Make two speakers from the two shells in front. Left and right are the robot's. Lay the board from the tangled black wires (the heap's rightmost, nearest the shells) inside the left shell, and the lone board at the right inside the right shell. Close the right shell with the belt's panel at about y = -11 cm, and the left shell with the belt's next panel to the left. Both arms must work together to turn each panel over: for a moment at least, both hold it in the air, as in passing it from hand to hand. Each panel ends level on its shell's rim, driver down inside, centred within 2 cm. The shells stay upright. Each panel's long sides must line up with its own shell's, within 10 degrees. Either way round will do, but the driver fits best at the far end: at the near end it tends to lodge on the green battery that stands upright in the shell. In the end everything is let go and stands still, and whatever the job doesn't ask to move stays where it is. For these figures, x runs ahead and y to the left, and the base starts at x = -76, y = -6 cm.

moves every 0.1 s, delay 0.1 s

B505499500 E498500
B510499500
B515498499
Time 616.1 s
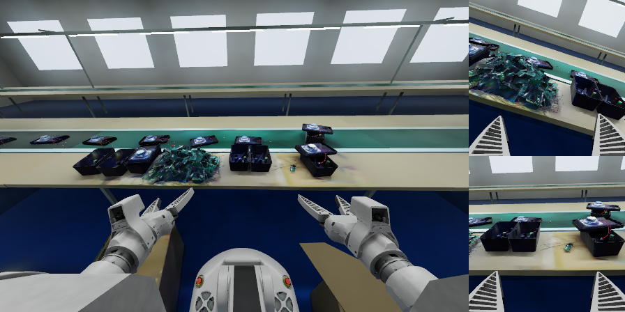C534 R573602336501535594600503498119e551560174 L447600338503533594595469508119e458561174 E500533

B519498499
B521497499
B522497500
B522496500
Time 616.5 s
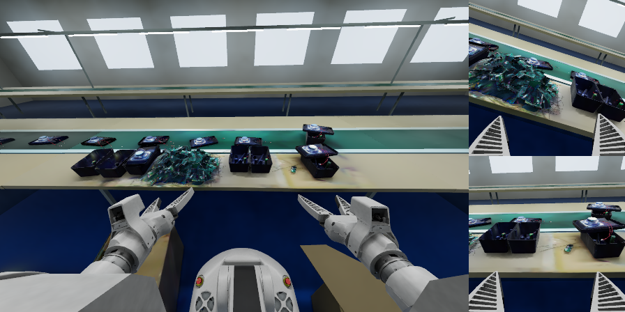C534 R571604335501535594600503498119e548562172 L445602338504533594595469507119e454563173 E500533

B522496500
B522496499
B522496499
B522496499
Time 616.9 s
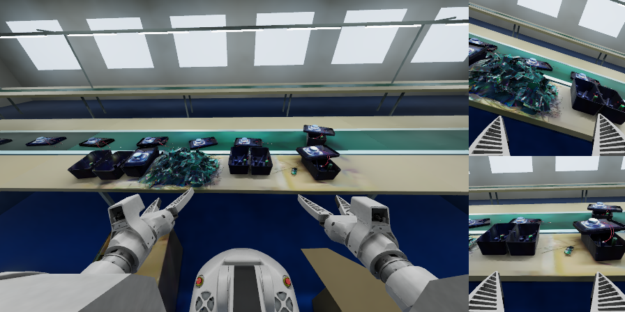C535 R571610335500535594600503499119e550567172 L446607336502533594595469509119e457569172 E500533

B522496500
B522496500
B522496499
B522496499
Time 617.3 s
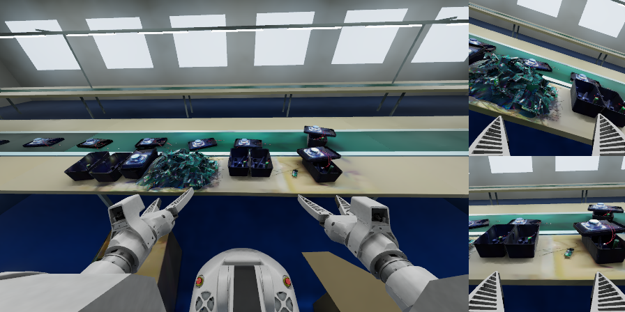C534 R571598336501535594600503498119e548555174 L446595339504533594595469507119e455557175 E500533

B522496499
B522496499
B522496499
B522496499
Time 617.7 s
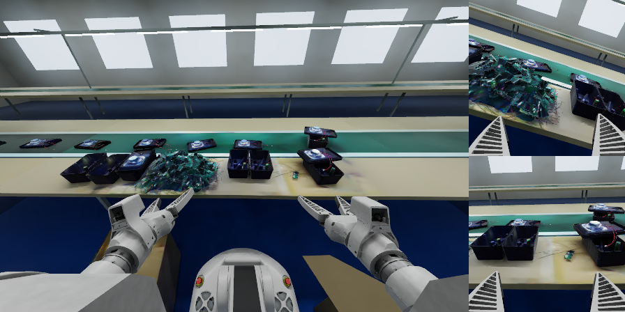C534 R573601336500535594600503498119e551558173 L447598338503533594595469508119e457560174 E500533

B522496499
B522496499
B522496499
B522496499
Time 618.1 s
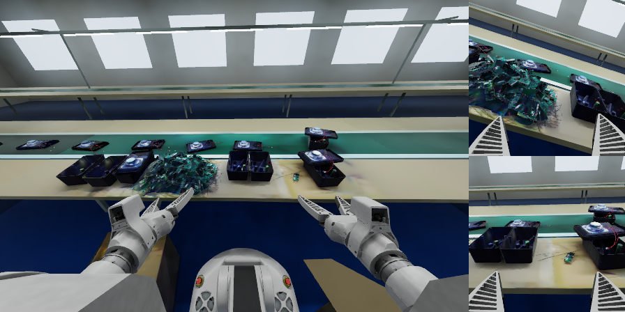C534 R570602339500535594600503499119e549559176 L444600340502533594595469509119e456561176 E500533

B522495499
B522495499
B522495499
B522496499
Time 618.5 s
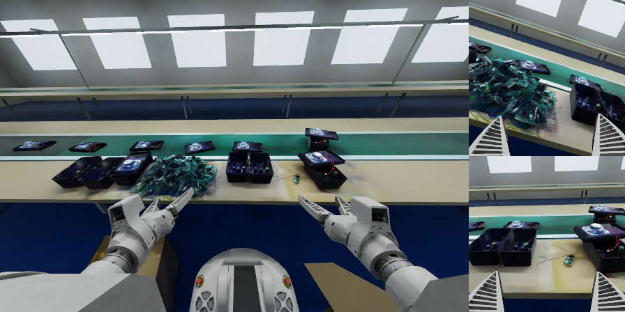C535 R573604339500535594600503499119e551562176 L447602340503533594595469508119e458563177 E500533

B522496499
B522496499
B522496499
B522496499
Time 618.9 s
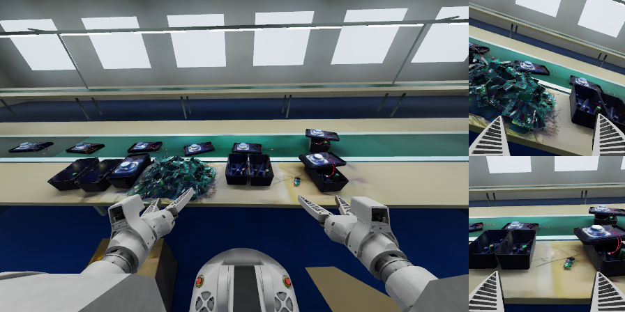C535 R573602335500535594600503498119e551560172 L448600336503533594595469508119e458562172 E500533

B522496499
B522496499
B522496500
B522496500
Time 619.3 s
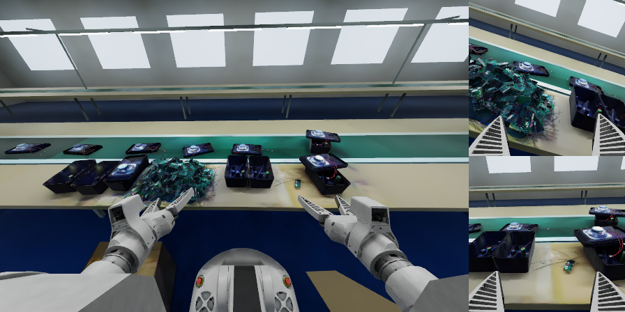C535 R571604334500535594600503499119e550562172 L446602336503533594595469508119e456563172 E500533

B522496499
B522496499
B522496499
B522496499
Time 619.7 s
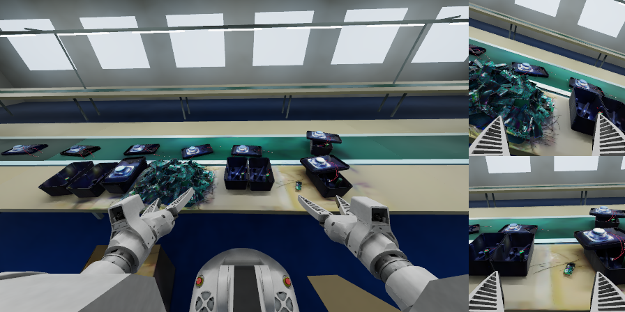C535 R572608335500535594600503499119e550566173 L446606337503533594595469508119e457567173 E500533

B522496499
B522496499
B522496499
B522496499
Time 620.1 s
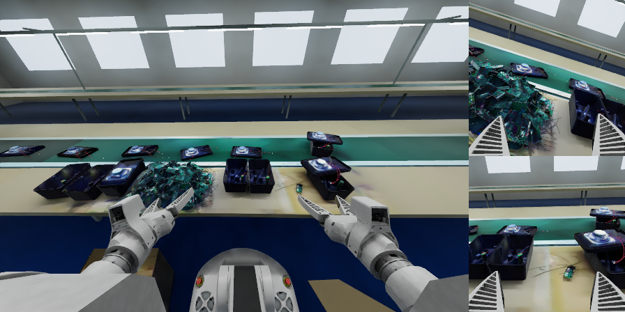C534 R571606335501535594600503497119e547563173 L445603339504533594595469507119e454565175 E500533

B522496499
B522495499
B522495499
B522495499
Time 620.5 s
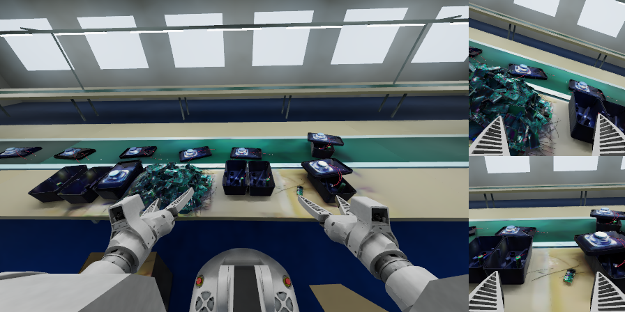C534 R571602337500535594600503499119e550560175 L446600339503533594595469508119e456561175 E500533

B522496499
B522496499
B522496499
B522496499
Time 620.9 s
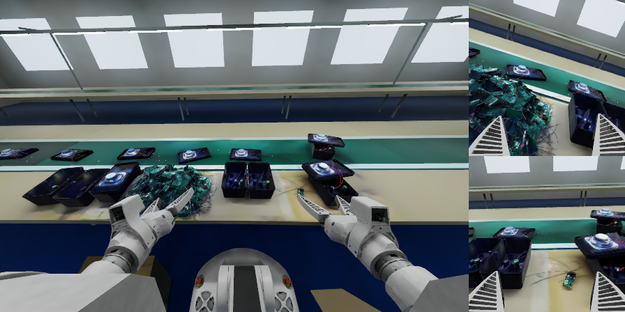C534 R572604338500535594600503499119e551561176 L446601339502533594595469508119e457563175 E500533

B522496499
B522496500
B522496499
B522496499
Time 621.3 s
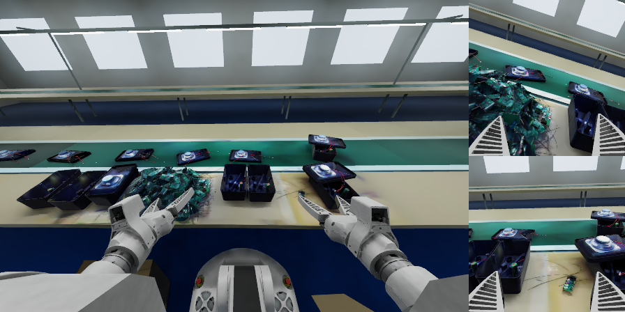C534 R577606339500535594600503499119e556564176 L451604340503533594595469508119e462565176 E500533

B522496499
B522496499
B522496499
B522496499
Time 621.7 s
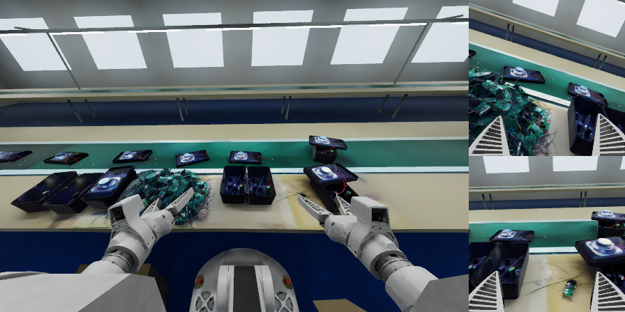C534 R570604336502535594600503497119e545561174 L444601340505533594595469506119e452563176 E500533

B522496499
B522496499
B522496499
B522496499
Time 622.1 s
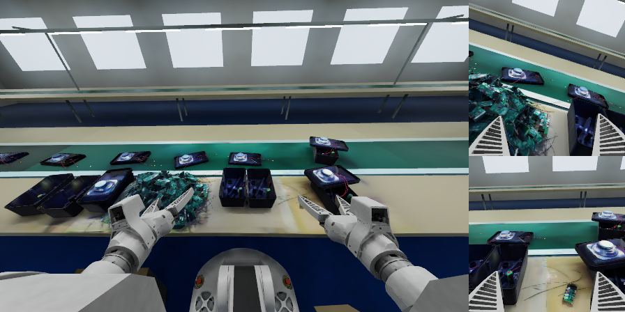C535 R573601331500535594600503499119e551559169 L447599333503533594595469508119e458560169 E500533

B522496500
B522496500
B522496499
B522496499
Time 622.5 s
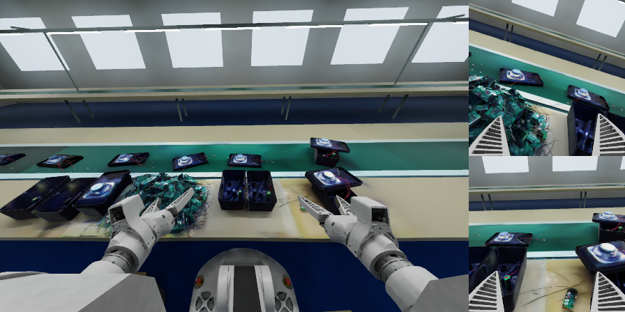C534 R571603335501535594600503498119e548561173 L445601338503533594595469508119e455562174 E500533

B522495499
B522495499
B522495499
B522496499
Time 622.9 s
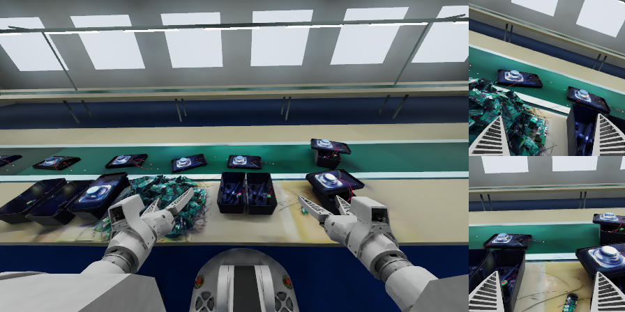C534 R570607336500535594600503498119e548565174 L444605338503533594595469508119e455566174 E500533

B522496499
B522496499
B522496499
B522496499
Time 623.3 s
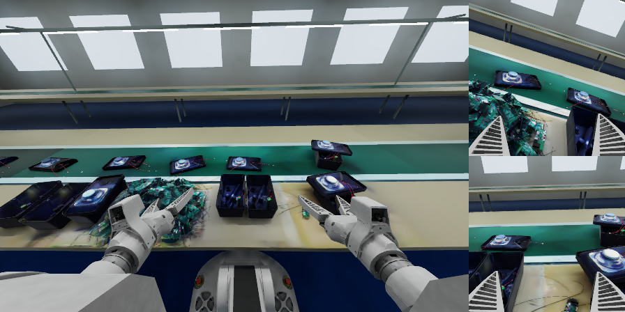C534 R572605336501535594600503498119e550563174 L446603339503533594595469508119e456564175 E500533

B522496499
B522496499
B522496499
B523496499
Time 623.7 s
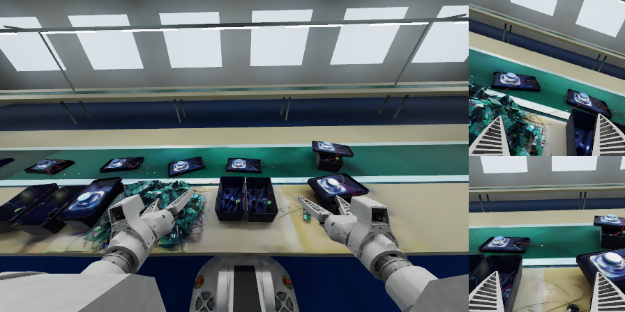C534 R571606333501535594600503498119e548564171 L445604336504533594595469507119e454565172 E500533

B523496499
B523496499
B522496499
B522496500
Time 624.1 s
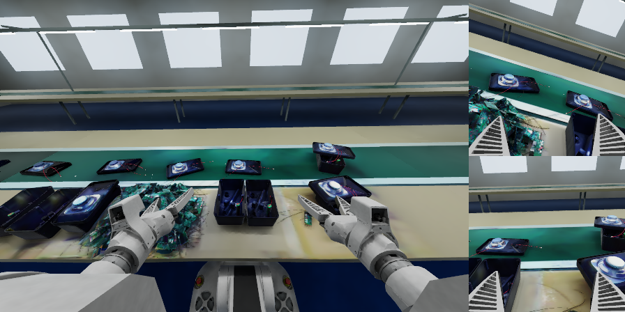C534 R573606338500535594600503499119e553563176 L448603339502533594595469509119e459565175 E500533

B522496500
B522496499
B522496499
B522496499
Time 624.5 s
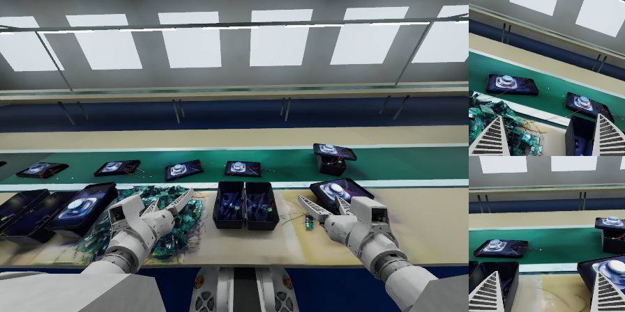C534 R577604338500535594600503498119e555562176 L452602340503533594595469508119e462563176 E500533

B522496499
B522496499
B522496499
B522496499
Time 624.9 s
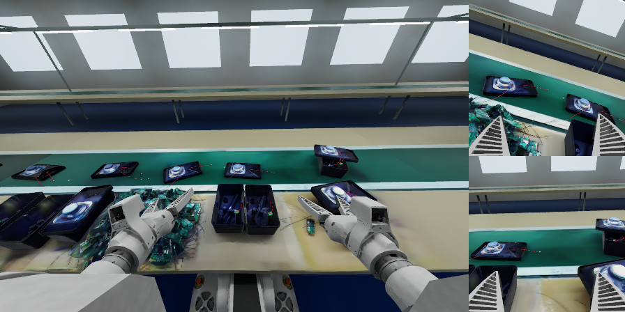C534 R568602340500535594600503498119e546560178 L443600342503533594595469508119e453561178 E500533

B522495499
B517496499
B512497500
B507497500
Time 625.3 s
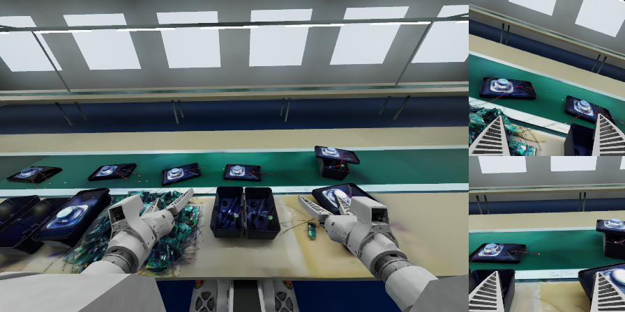C534 R572604335500535594600503499119e551561172 L447601336502533594595469509119e458563172 E500533

hold
hold
hold
hold
R502506497499500500460 L501507498499501502460
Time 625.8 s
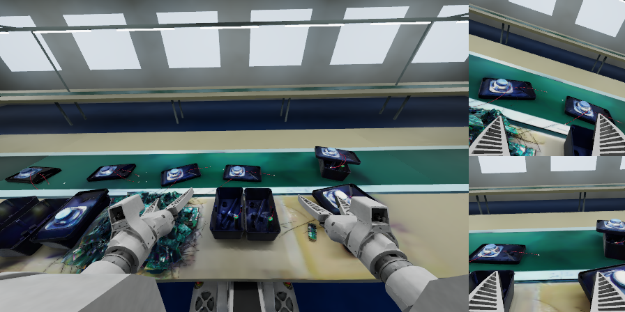C534 R571604334501535594600503498119e549562171 L446602336503533594595469508119e455563172 E500533

R504513495498501500460 L501513497497501503460
R506525492496501500461 L502524496494502506460e470502499
R508532489495502500486 L503533495493503508482e461504501
R509531489495502499493e507500498 L507532495493505507490
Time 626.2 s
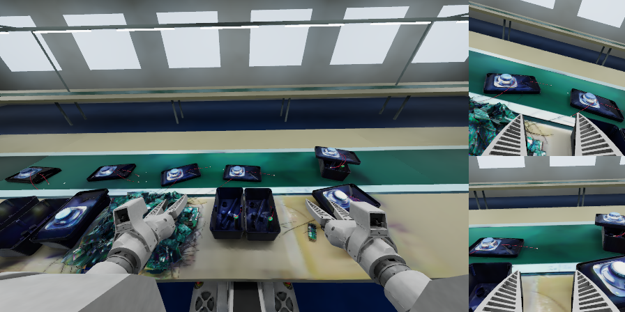C534 R573611332502539592600503497063e549562171 L445609335502539592597475508062e450564172 E500533

R509531490495502499500e508501499 L505531495493505507500
R508533489494501500500 L503534495492504508500
R509534488494501500500 L504536494492504508500
R505522493496501500500 L503522497496503505500e485506506
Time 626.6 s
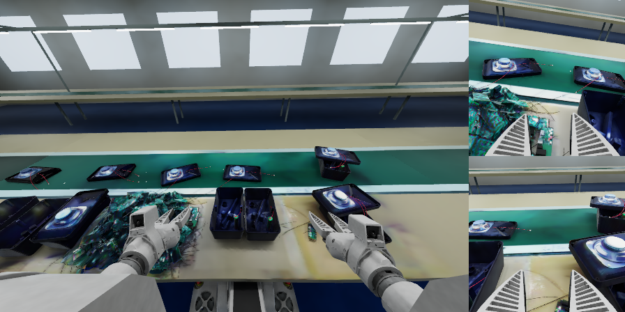C534 R577625327505547588600501494059e551563171 L447624332503549587599488504056e440567175 E500533

R504519494497501500500 L502519497496502505500e486505505
R505519494497501500500 L502520497496502505500
R506520493497501499500 L503520497496502505500
R506516495498501499500 L502517497496502504500
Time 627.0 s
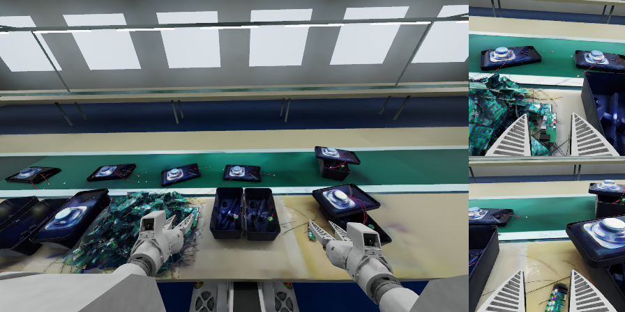C534 R578632324505550586600501493059e551564172 L448630331502553584600493502056e436569177 E500533

R505513496498500499500 L501514498497502503500
R504509498 L500511498498501503500
R502505498 L500507499
R502504498499500500500 L501506499499501501500
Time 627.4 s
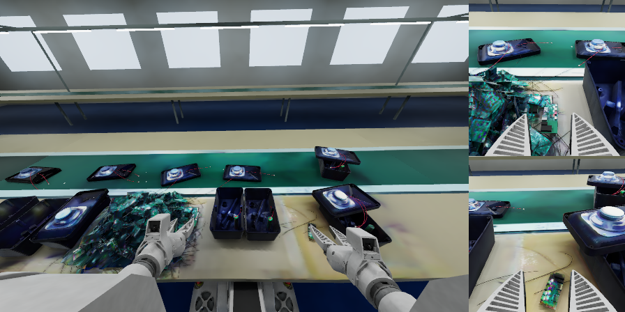C534 R580637323506552585600500493059e551564172 L448635331501556583600497501056e434571179 E500533

R502504499 L500506499498501501500
R501506498 L500507498
R501507498499501500500 L500506499499500502500
R502505499 L500506499499501502500
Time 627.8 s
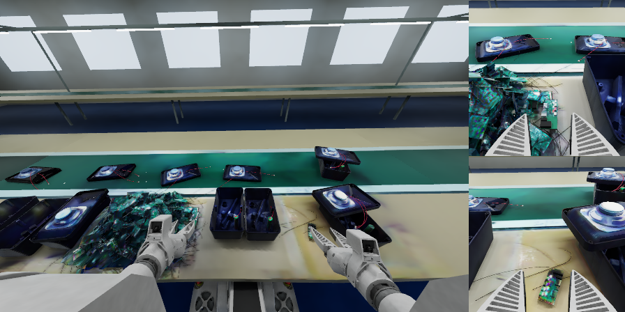C534 R580639322506553584600500492059e551565172 L448637330501558581600499500056e433572180 E500533

R501505499 L500504500
R501504498 L499503499
R501500500 L500502499
hold
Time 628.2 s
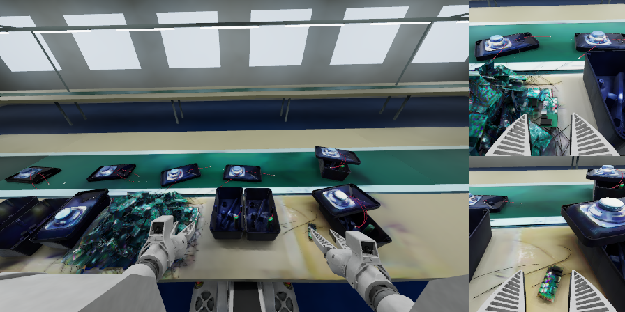C534 R581641322507554584600500492059e551565173 L449639330501559581600500499056e433573180 E500533

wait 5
R500504502498502500500 L499503504499500501500
R501509504497505500500 L500507507
R501518508495511501500 L500516516497502501500
R502525512494515502500 L501524523496503500500
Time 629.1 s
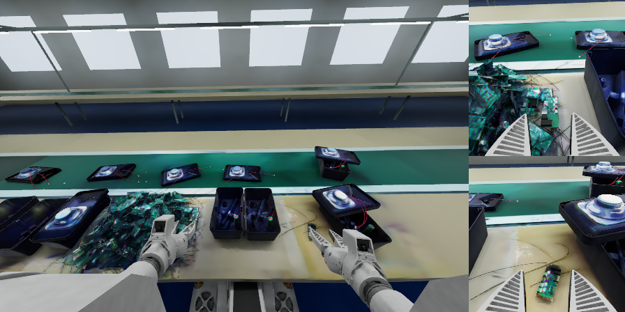C534 R581643323512556582599500486059e548568175 L448641332501560580600501498056e432576183 E500533

R502529514494517502500 L501524528497503500500
R502530516494516502500e481530533 L503523528498503500500
R503525517495511502500e495528529 L502520525
R502520518497506501500 L503516522
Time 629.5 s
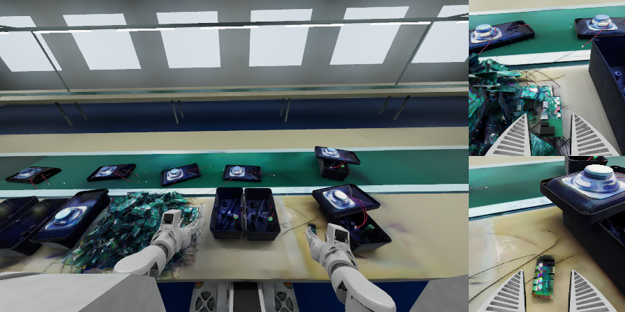C534 R583655329529563572593499463059e540578187 L448652342503563577600502495056e430587195 E500533

R502516517 L504513517
R502515515 L505510515
R503510509e514512507 L504505511
R500507505e516508502 L503504506
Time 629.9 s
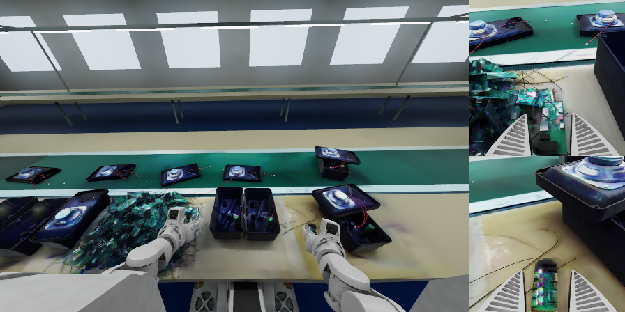C534 R584660334530564571592499461059e540584193 L448656347503563577600502494056e430590201 E500533

R501503502500499500495 L502501502500501499495
R500501501500500500495 L503501501499501499495
R500501500500500501489 L502500501500500499489
R499501500500500501489 L501500500500500500489
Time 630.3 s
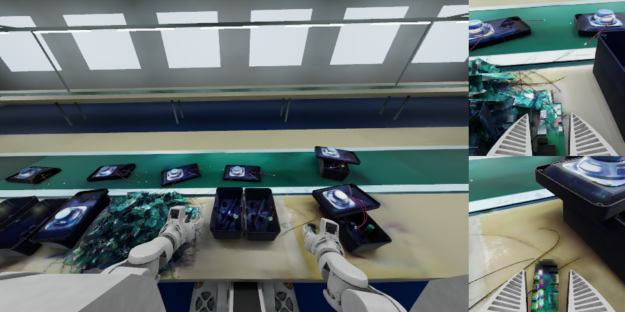C534 R585661335530564571592499461052e544586194 L449656349504563577600501493050e429591202 E500533

R499501500500500501489 L500500499500500500489
R499501500500500500489 L499501499499499500489
R499501500500500500489 L499501499499499500489
R499501500500500500489 L498501499499499501489
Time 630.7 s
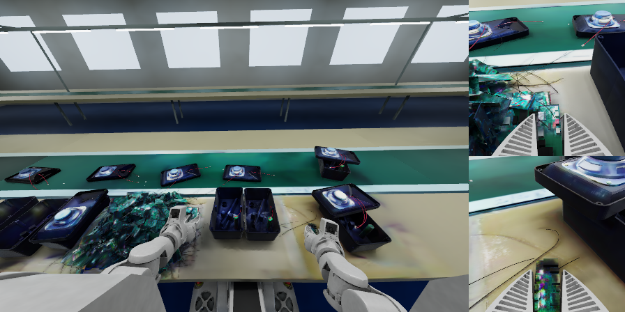C534 R585661335530564571592499461034e544586194 L450656349505563577600501493033e429591203 E500533

R499500500500500500489 L497501499500499501489
R499500500500500500489 L497501499500500501489
R499500500500500500495 L497501499500500500495
R500500500500500500495 L497501499500500500495
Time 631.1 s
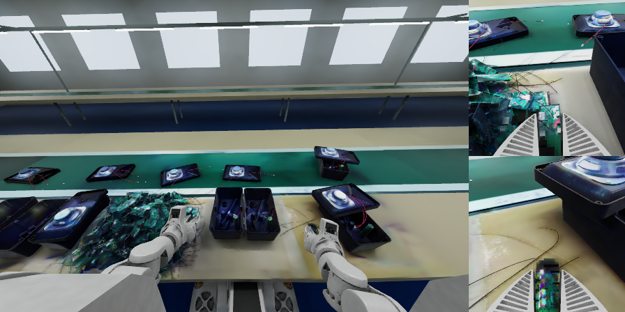C534 R585661335530564570592499461032e544586194 L450656349505563577600501493030e430591203 E500533

R500487500500499500495 L498489500500499500495
R499474500501499500505 L498478500500499500505
R495460501503496499500 L501463501503499500500
R491455499504493499500 L503454504507500499500
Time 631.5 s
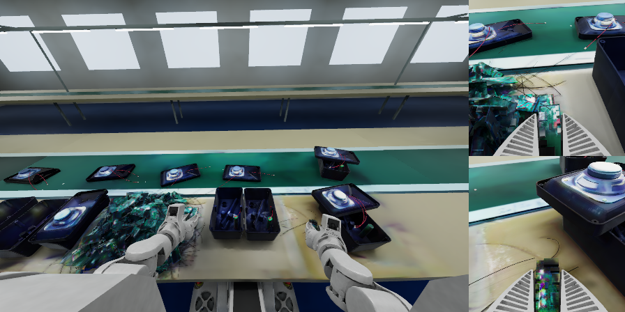C534 R584653336529563572593500463032e545585193 L448651348503563577600502494030e430591202 E500533

R489455499505491498500e522489480 L504456503508500498500
R489458499505491498500e523489480 L504459502508499498500
R493470499504493498500 L506470502506499498500
R495481499502495499500 L505480502504500498500
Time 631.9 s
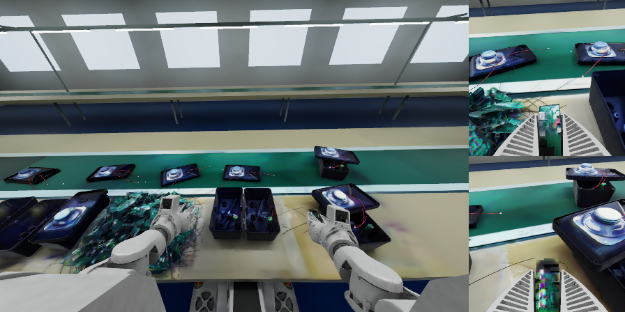C534 R580636337522557579596500473032e551582187 L448635349502556583600502496030e431589199 E500533

R498492498 L505489501
R500498498 L505494501
R500502497 L505496501
R500502497 L505496501
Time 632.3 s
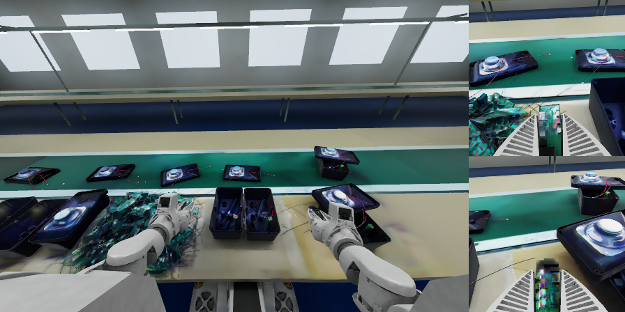C534 R579632337520555581597500476032e553581185 L448632349502554584600501497030e431588197 E500533

R500502498 L505497501
R500501498 L505497501
L503497501
L502498501
hold
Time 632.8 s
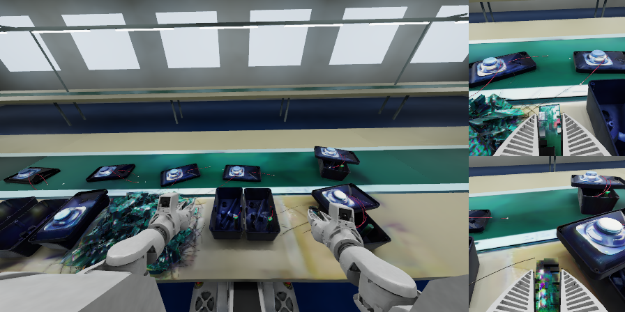C534 R579632337520555581597500476032e553581185 L449632350503554584600500496030e431588197 E500533

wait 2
R493500503500498500500 L505500502
R487500506500497500500 L510500504
R476499512500494500500 L517501507
R470498516500492500500 L519502508498500501500
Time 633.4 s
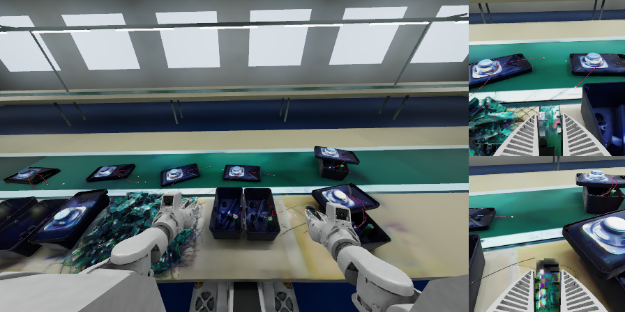C534 R575633338517556581598500479032e554582186 L453631351504553585600499495030e432590199 E500533

R472498516500492499500 L518503507
R472497517500492499500 L520501509
R469497518499491499500 L524502510
R467497519500491499500 L525503511498500502500
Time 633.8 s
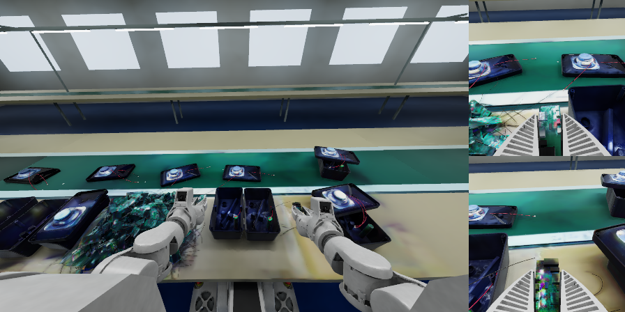C534 R563633343507557582600500491032e557587191 L462631354505554584600499495030e435594206 E500533

R481497513501495499500 L513502507
R482498513500495499500 L513501508
R474498515499493499500 L520503509499500501500
R467496519500491499500 L526503511
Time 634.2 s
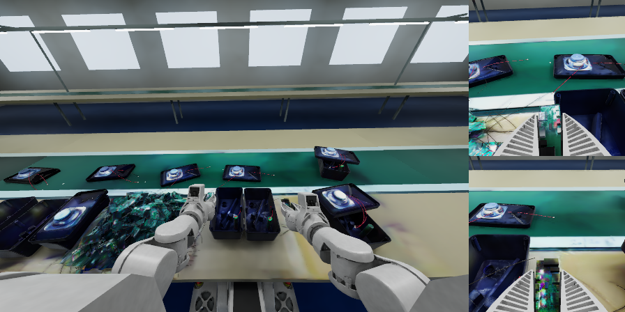C534 R553633348500558581600500500032e558592198 L471631357505555583600500494030e439598213 E500533

R480497513501495500500 L514501507
R480497513500495500500 L512503506498500501500
R471498515500492500500 L516506508497500501500
R465496519500490500500 L520506511497500501500
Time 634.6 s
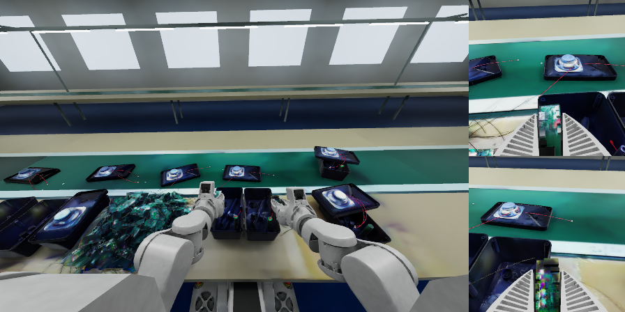C534 R541632354491559580599500511032e559597207 L480632361506557582600499493030e444601220 E500533

R480497513500494500500 L511504507
R480499514500495499500 L507508506497500501500
R472502516498494499500 L508514507494500502500
R473501517498494500500 L510513508494500502500
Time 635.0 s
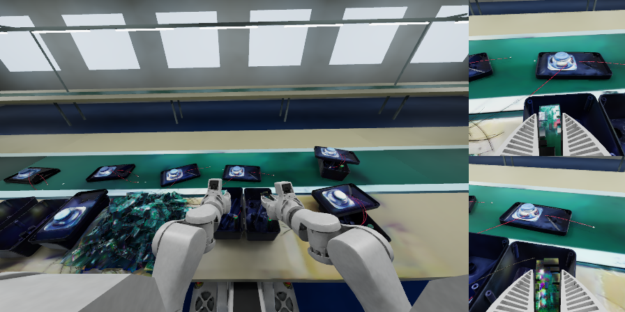C534 R532633358485560578598500519032e559601216 L485634363506560580600499493030e449603226 E500533

R478506518496498500500 L506516510494500501500
R479516518494500499500 L502523510492499501500
R485521518492503498500e480503538 L500524509492499501500
R494524517491505497500 L501521507494500501500
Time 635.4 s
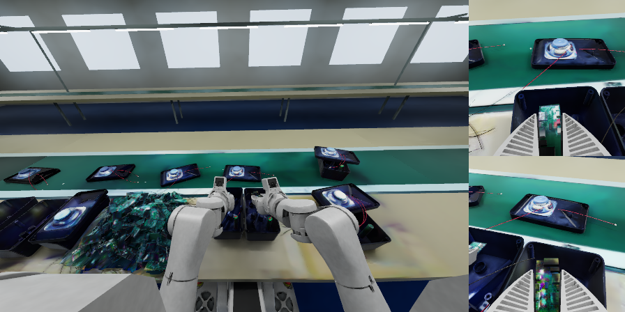C534 R524639363483566573598501522032e554603229 L487641367505567574600500494030e454604235 E500533

R499521514494504498500 L500518505496500501500
R505518514496503497500 L501517503497501501500
R501515510498502499500 L501515502497501500500
R500513508499501500500 L500514503
